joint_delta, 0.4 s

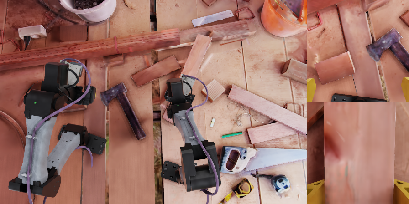R joints 28 91 43 -12 15 29, 324 -101 30, 54 0 -84, -6 -100 -4, 63. L joints 9 50 65 -80 1 1, 168 255 217, 41 5 -91, 14 -99 0, 93. Camera 32 -79 1097, 20 7 -98, 32 -95 0

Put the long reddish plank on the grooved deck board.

R462354448513435430459 L500500500500500500501
